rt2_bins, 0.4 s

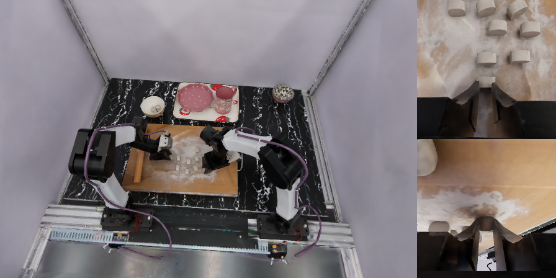R 214 5 31, -8 12 -99, -91 -41 2, 19. L 268 174 37, 0 -82 -57, -100 1 -1, 18. Camera -162 1 934, 51 0 -86, 4 -100 2

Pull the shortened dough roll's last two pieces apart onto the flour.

0 128 128 128 127 129 128 255 128 128 128 128 128 127 255
